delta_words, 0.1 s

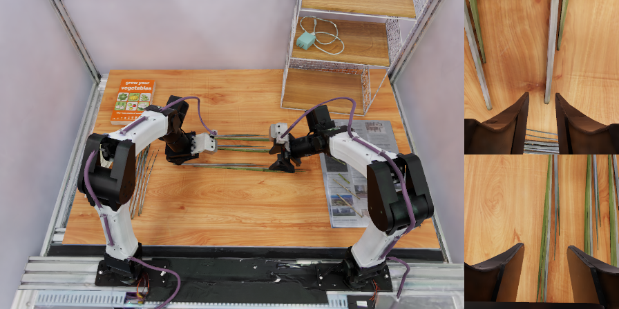R 107 872 489, -85 52 5, 1 -8 100, 46. L -186 929 528, 23 97 5, 0 5 -100, 23. Camera 960, -2 86 50, 100 2 0

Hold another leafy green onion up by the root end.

R left 5 up 3 ccw 1 tipleft 1 open 1 L right 5 up 3 near 1 tipnear 1 cw 2 tipright 1 open 1
